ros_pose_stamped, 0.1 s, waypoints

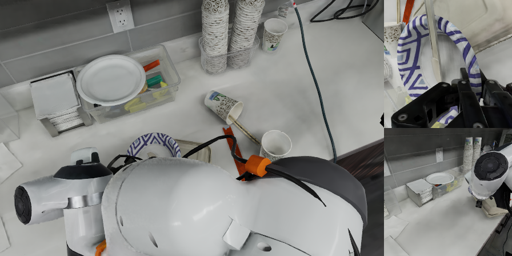R 452 51 121, 13 -66 -74, -17 72 -67, 14. Camera 99 131 907, 42 -31 -85, -58 -81 0
pose: {position: {x: 0.4516, y: 0.0507, z: 0.1212}, orientation: {x: -0.101, y: 0.927, z: -0.360, w: 0.031}}
gripper: {position: 0.0144}

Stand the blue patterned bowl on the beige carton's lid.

pose: {position: {x: 0.4026, y: -0.0003, z: 0.1312}, orientation: {x: -0.107, y: 0.930, z: -0.351, w: 0.036}}
gripper: {position: 0.0147}
